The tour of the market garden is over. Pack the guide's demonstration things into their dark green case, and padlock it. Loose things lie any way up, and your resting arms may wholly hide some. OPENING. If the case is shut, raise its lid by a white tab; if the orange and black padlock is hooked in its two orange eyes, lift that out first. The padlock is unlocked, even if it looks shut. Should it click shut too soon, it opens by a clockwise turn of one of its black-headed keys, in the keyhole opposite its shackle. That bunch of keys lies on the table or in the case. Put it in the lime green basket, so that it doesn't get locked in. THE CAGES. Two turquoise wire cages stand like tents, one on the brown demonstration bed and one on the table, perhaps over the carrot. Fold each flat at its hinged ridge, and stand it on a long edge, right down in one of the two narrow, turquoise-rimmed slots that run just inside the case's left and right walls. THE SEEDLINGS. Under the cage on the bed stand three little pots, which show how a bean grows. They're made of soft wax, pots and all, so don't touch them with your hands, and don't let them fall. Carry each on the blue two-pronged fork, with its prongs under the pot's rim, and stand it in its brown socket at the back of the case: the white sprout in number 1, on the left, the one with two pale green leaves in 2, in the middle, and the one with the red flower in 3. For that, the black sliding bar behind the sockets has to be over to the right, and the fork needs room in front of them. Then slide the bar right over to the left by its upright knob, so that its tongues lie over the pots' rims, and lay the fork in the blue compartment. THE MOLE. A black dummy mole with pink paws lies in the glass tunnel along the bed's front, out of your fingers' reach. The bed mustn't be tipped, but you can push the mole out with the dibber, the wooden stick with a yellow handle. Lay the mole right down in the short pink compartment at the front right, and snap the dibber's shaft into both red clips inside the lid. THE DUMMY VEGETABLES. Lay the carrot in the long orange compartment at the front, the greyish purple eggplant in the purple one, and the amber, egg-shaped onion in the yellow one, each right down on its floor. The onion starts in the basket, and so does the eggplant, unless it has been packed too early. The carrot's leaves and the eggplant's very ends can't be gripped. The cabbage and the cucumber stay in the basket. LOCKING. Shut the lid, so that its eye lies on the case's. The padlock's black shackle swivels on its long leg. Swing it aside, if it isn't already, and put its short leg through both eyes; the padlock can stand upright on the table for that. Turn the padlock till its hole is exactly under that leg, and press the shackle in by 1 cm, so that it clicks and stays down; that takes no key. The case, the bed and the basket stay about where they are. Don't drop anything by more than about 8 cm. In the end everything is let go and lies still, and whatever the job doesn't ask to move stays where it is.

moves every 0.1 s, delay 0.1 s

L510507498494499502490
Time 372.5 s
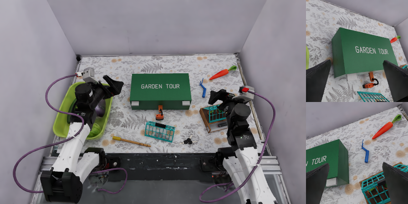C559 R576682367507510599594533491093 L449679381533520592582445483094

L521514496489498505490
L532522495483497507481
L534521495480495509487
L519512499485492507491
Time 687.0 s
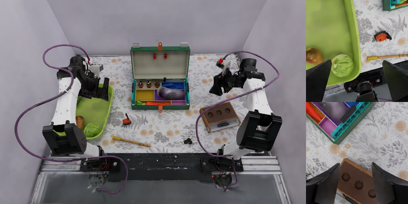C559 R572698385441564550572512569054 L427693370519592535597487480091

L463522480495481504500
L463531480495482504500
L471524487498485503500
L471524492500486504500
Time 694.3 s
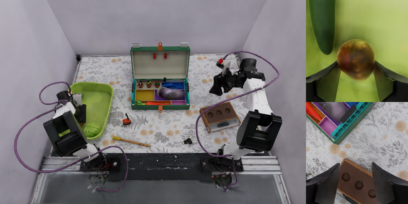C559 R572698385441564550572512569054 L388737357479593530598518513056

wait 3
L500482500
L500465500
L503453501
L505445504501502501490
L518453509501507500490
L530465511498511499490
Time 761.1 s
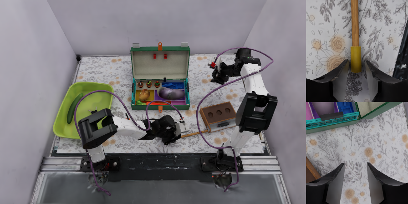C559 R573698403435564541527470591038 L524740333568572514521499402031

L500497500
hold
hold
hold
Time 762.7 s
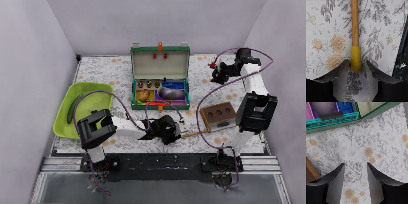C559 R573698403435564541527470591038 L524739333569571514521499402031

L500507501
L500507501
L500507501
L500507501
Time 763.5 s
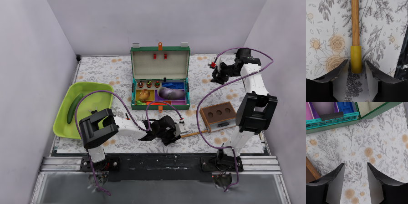C559 R573698403435564541527470591038 L524741333568572514521499402031

hold
L500500500499500501469
L500500500499500501469
L500500500499500501479
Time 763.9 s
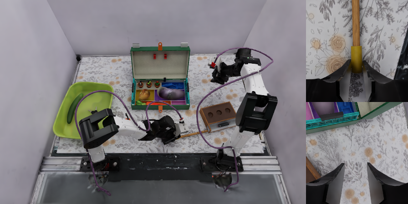C559 R573698403435564541527470591038 L524741333568572514521500402019

L500500500499500501484
L500500499499500501484
L500500500500500501484
hold
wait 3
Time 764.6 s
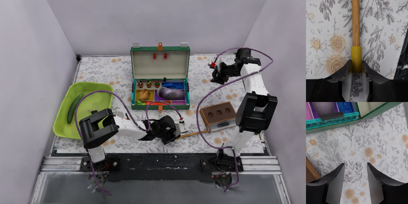C559 R573698403435564541527470591038 L524741333568572515522499402017

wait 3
L498499499
L496497498500499500490
L495495498
L494494498
L494488498
L494483498
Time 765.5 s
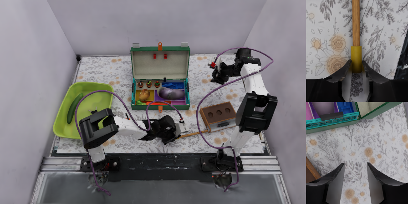C559 R573698403435564541527470591038 L523741333567572515522499402018

L495483498
L498485499
L500487500501498497490
L502487501501499497490
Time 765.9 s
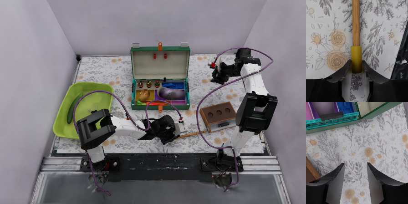C559 R573698403435564541527470591038 L522740332565574514522499402018

L502487501501499496490
L502487501501499497490
L502488501502499496490
L503490501502499496490
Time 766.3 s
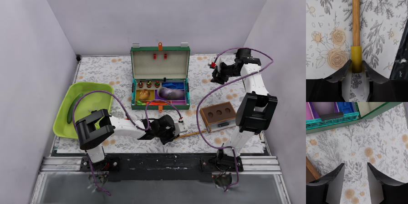C559 R573698403435564541527470591038 L521739332565575515523499403018

L504494501501500497490
L503498500
L502501499
L502501499
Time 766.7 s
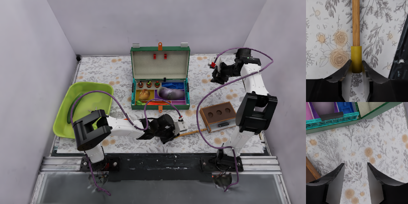C559 R573698403435564541527470591038 L521736333566573516524499403018

L502501499
L501502499
L500503499
L499503499
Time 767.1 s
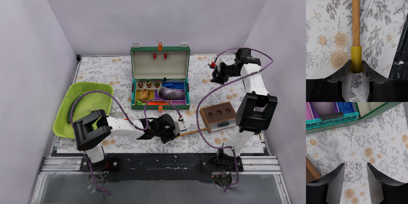C559 R573698403435564541527470591038 L522736333568572516524500403018

L498504499
L498504499
L498504499
L498503499
L499503499
L499503499
L499502499
L499502499
L504502501
L509503502
L511502503
L514497504
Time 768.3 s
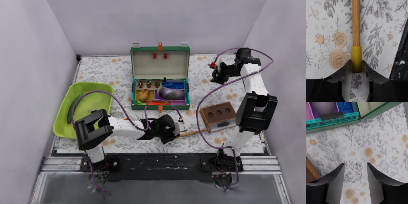C559 R573698403435564541527470591038 L522737333566573516524499403018

L516489505501500497490
L516488505502500497490
L520492507501500498490
L525495508501499500490
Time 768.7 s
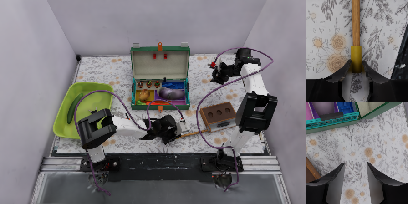C559 R573698403435564541527470591038 L524739333565574515523499403018

L532496510
L540493512501499498490
L547490515502500494490
L555490516503500491490
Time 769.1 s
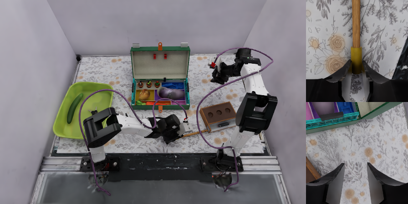C559 R573698403435564541527470591038 L524741333557581513524499403018

L563490518505500487490
L570490521506500483490
L570489521507500480490
L569489520507500477490
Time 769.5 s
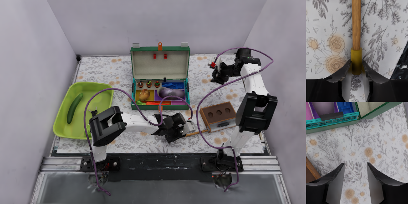C559 R573698403435564541527470591038 L524742333547588510524499403018

L569488520508500475490
L569488520508500473490
L569488520508500473490
L569488520508500473490
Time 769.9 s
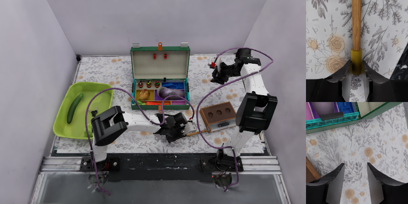C559 R573698403435564541527470591038 L524742333545589510524499403017

L569488520508500473490
L569488520508500473490
L569488520508500473490
L569488520508500472490
L569488520508500472490
L569488520508500472490
L569488520508500472490
L500500500500500500490
hold
L501500500
L502500501
L502500500
L502500500
L502500500
L502500500
L502500500
hold
L502500500
hold
L502500501
hold
L502500500500500499514
L502500500500500499514
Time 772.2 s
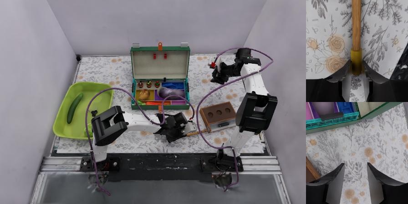C559 R573698403435564541527470591038 L524742333544589510524499403017

L502500500500500499513
hold
L498501499
L498502499
